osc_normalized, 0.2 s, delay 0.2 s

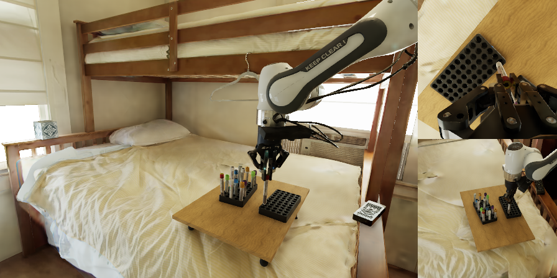R 548 -22 345, -1 -2 -100, 58 81 -2, 16. Camera 194 599 617, 69 -69 -22, -70 -71 3

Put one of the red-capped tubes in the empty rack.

[0.001, -0.004, 0.002, 0.000, 0.000, 0.000, 1.00]
